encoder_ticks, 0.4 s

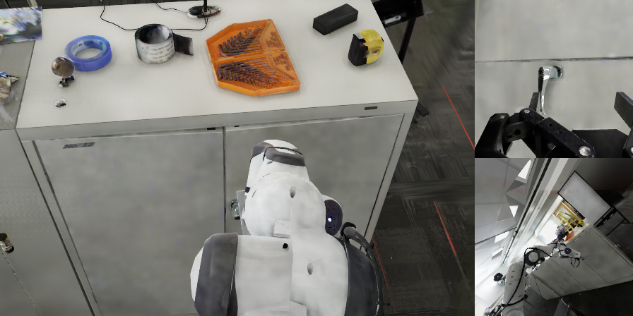R joints 10 48 7 -95 92 159 -21, 725 229 -195, 46 55 -70, 61 38 70, 88. Camera -28 6 855, 63 22 -75, 34 -94 0
2158,2593,2124,966,3099,3856,1804,88

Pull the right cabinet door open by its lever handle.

2174,2687,2108,1045,3217,3936,1747,88
